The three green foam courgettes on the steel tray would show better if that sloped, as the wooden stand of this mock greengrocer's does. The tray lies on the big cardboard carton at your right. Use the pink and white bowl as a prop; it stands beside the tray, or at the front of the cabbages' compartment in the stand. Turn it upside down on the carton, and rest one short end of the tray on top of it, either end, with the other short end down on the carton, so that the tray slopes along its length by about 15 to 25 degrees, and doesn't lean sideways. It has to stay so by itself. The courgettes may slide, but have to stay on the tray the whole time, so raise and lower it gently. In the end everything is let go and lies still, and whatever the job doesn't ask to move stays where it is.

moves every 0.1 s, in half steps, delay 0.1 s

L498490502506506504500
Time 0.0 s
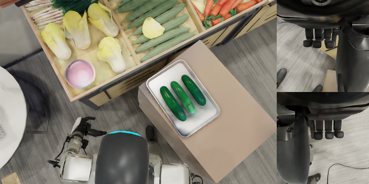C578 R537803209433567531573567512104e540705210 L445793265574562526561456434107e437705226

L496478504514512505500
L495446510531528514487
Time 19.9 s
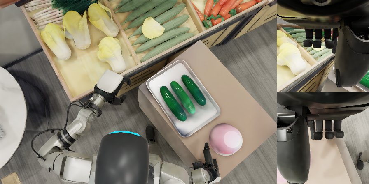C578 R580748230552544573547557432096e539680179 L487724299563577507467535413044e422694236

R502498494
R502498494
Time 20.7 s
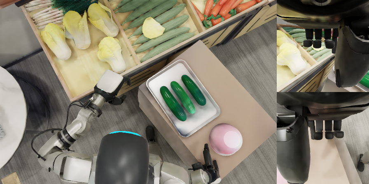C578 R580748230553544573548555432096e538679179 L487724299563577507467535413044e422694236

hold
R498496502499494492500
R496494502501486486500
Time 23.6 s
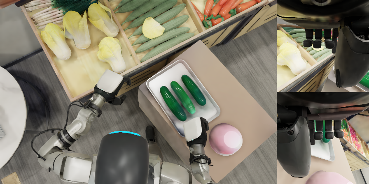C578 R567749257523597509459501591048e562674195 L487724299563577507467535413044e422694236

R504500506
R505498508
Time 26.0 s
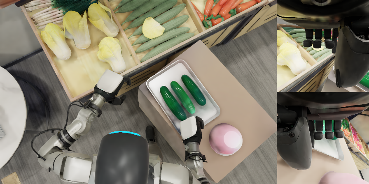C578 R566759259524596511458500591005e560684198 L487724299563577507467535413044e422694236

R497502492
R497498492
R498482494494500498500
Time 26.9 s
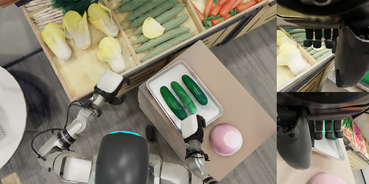C578 R565746259528596501458511590004e567671201 L487724299563577507467535413044e422694236

R500418520500502494500
R519428511502498496500
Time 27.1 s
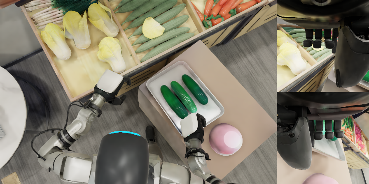C578 R565740258530595498458515589004e569664204 L487724299563577507467535413044e422694236

R536442497502496496500
R554458494508496497500
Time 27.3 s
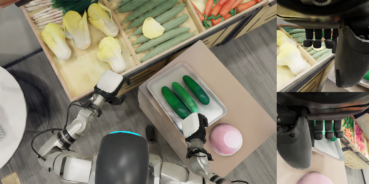C578 R567736256531595496455519588004e570657209 L487724299563577507467535413044e422694236

R558472495512496499500
R566480495514496499500
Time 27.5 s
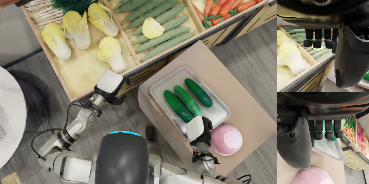C578 R571735252530595495453519586004e570651212 L487724299563577507467535413044e422694236

R572482492514494497500
R575484484512494497500
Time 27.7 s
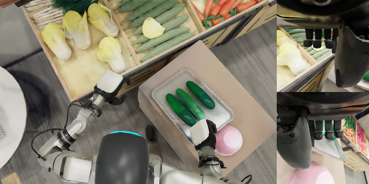C578 R575734250529596498452517586004e569648211 L487724299563577507467535413044e422694236

R576488474508494495500
R578490466504496494500
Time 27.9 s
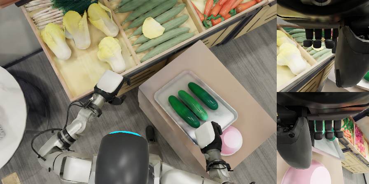C578 R580733249528596502448513585003e568647208 L487724299563577507467535413044e422694236

R581494455502498494500
R577496454502500494500
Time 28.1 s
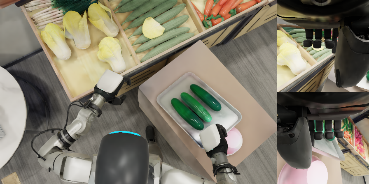C578 R584733247527596503446513583003e568647206 L487724299563577507467535413044e422694236

R574500450500502494500
R559504457500504494500
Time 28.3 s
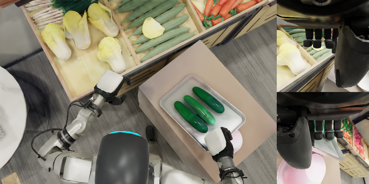C578 R589733244527596505444512582003e567648205 L487724299563577507467535413044e422694236

R546508468500506494500
R534510473498508494500
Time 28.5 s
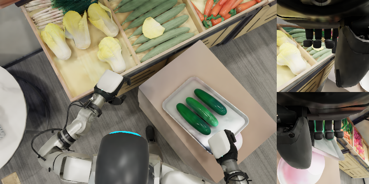C578 R591734243527596506443511582003e568650204 L487724299563577507467535413044e422694236

R530506476498508494500
R526502480498508494500
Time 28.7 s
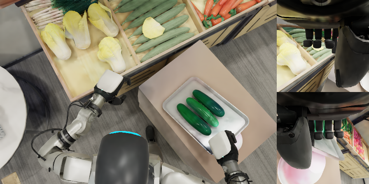C578 R591735243526596507443510582003e568651204 L487724299563577507467535413044e422694236

R526500480498508494500
R525498484497506492500
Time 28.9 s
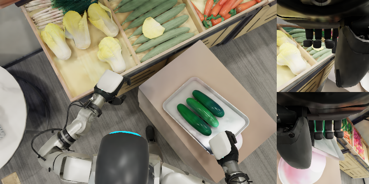C578 R591735242526596507443510582003e568651204 L487724299563577507467535413044e422694236

R525498484497506492500
R525498484497506492500
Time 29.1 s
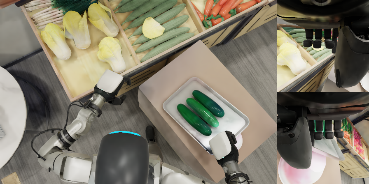C578 R592735242526596506444510582003e568651203 L487724299563577507467535413044e422694236

R521498488498506494500
R517496493500504496500
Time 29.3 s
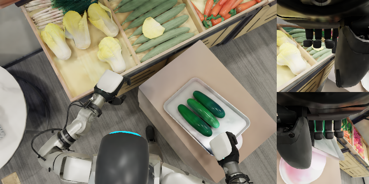C578 R592735241527596506444511582003e567651203 L487724299563577507467535413044e422694236

R512496495
R510498497
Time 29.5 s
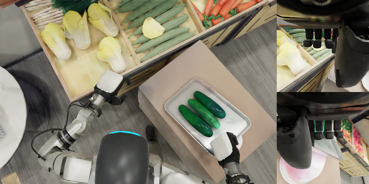C578 R593735240528596505445512583003e567651203 L487724299563577507467535413044e422694236

R504498502
R504498502
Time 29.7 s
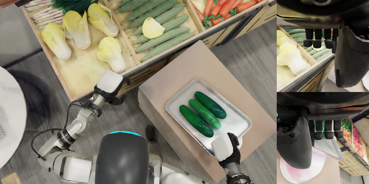C578 R594735240528596505445512583003e567651203 L487724299563577507467535413044e422694236

hold
hold
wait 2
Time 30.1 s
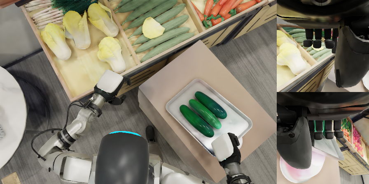C578 R594735240528596505446512583003e567651203 L487724299563577507467535413044e422694236

hold
R500500502500500500514
R500500502500500500511
R498500502500500500506
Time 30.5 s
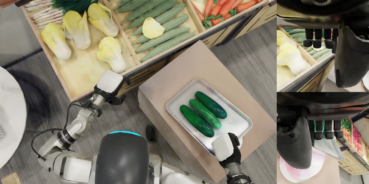C578 R596734241531595505447513584007e567651203 L487724299563577507467535413044e422694236

R486504497
R484506497
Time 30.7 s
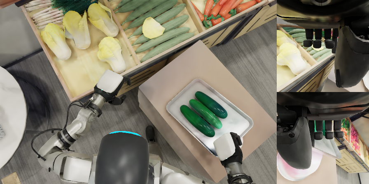C578 R596734241531595505447513584007e567651203 L487724299563577507467535413044e422694236

R486506499
R488500499498498504511
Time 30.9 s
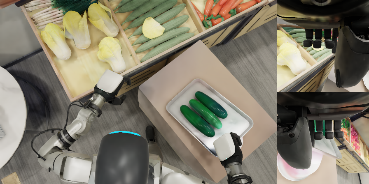C578 R596734240531595505447513584007e567651203 L487724299563577507467535413044e422694236

R490492499498498502511
R494478506500498502519
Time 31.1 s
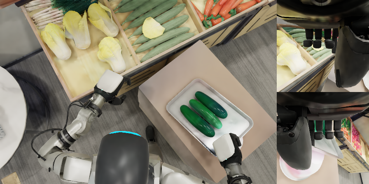C578 R595734239530595503447514584014e567650203 L487724299563577507467535413044e422694236

R499468512504496502516
R506450524506492500519
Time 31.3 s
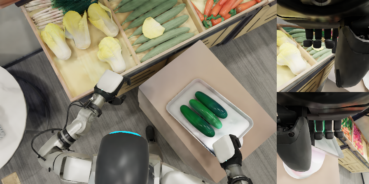C578 R595732238530595502446515583026e567647204 L487724299563577507467535413044e422694236

R508440527506488500514
R517432533508484499520
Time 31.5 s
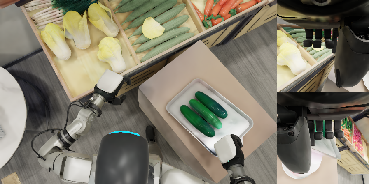C578 R595728238529596501444516581036e566644204 L487724299563577507467535413045e422694236

R525428540510478501516
R530440528508480499513
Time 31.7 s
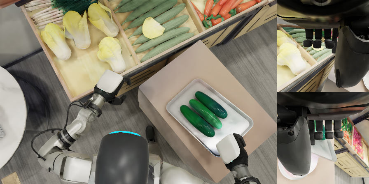C578 R597723241528596506440513579048e565642205 L487724299563577507467535413045e422694236

R531452516504482498508
R521470506504490498506
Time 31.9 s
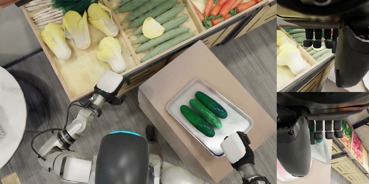C578 R599719242527596508435512575052e565641205 L487724299563577507467535413045e422694236

R514484501
R506492502
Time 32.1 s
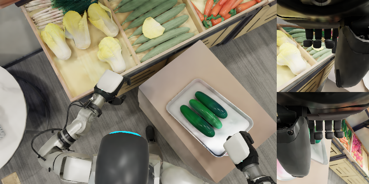C578 R600718242527596509434512574052e565641205 L487724299563577507467535413045e422694236

R506494502
R506494502
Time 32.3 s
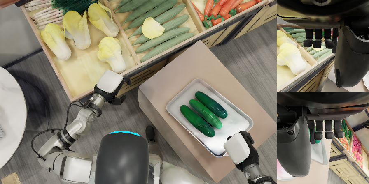C578 R600717242528596509434512574052e565641205 L487724299563577507467535413045e422694236

R506494502
R506494502
R504496502
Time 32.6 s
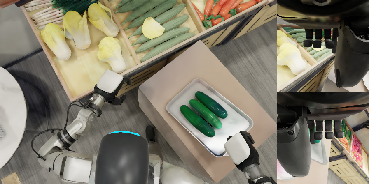C578 R600717242528596509434512574052e565641205 L487724299563577507467535413045e422694236

R502496502
hold
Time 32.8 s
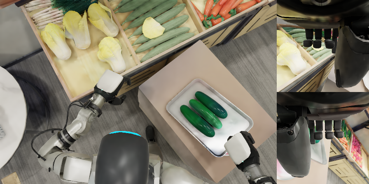C578 R600717243528596510434512574052e565641205 L487724299563577507467535413045e422694236

hold
hold
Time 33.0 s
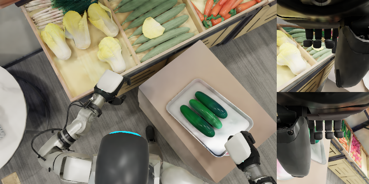C578 R600717243528595510434512574052e565641205 L487724299563577507467535413045e422694236

hold
hold
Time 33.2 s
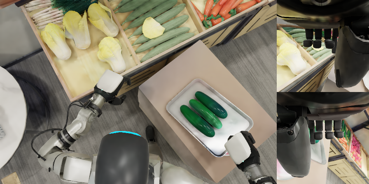C578 R600717243528595510434512574052e565641205 L487724299563577507467535413045e422694236

hold
hold
